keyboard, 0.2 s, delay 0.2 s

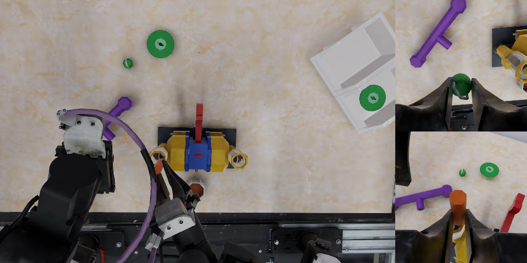R -58 556 -137, -44 19 88, 90 -1 44, 15. L -172 562 -112, 5 88 48, 99 1 -11, 25. Camera 783, 3 99 -11, 100 -3 0

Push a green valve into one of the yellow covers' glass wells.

R> a4 f2 w1 x15 L> x25
